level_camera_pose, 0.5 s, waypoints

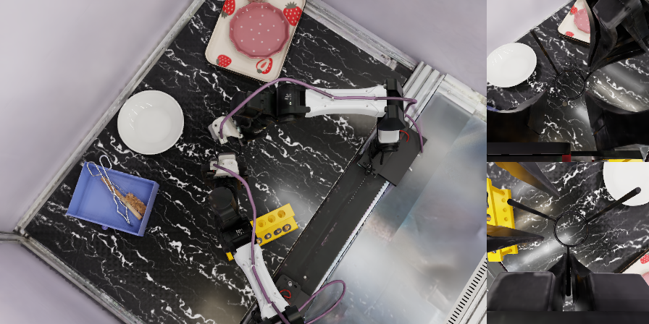R -12 1272 304, -56 78 -27, -43 0 90, 5. L -54 1275 244, -7 32 95, 100 -1 8, 63. Camera 1494, 0 98 19, 100 0 0
R497818326444578473457500590005 L486819311493532595600499508063

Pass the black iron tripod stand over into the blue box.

R497818326444578473457500590000 L486819313492531595600498509022
